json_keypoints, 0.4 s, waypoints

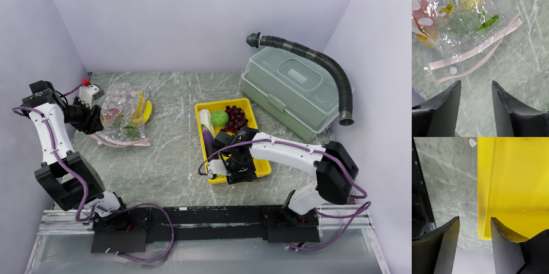R 135 -150 89, -3 -5 -100, 99 16 -4, 40. L 289 381 207, 51 -41 -76, -62 -79 1, 39. Camera -206 22 942, 51 -2 -86, -2 -100 1
{"right": {"points": [139.0, -144.5, 208.6, 105.5, -155.1, 90.1, 164.2, -145.6, 87.6]}, "left": {"points": [227.8, 430.1, 297.2, 270.6, 357.3, 206.9, 307.3, 404.0, 206.2]}}

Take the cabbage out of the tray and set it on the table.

{"right": {"points": [142.8, -143.2, 172.0, 111.8, -149.3, 52.4, 171.1, -140.1, 51.6]}, "left": {"points": [227.9, 430.2, 297.3, 270.3, 357.0, 207.0, 307.4, 404.1, 206.1]}}
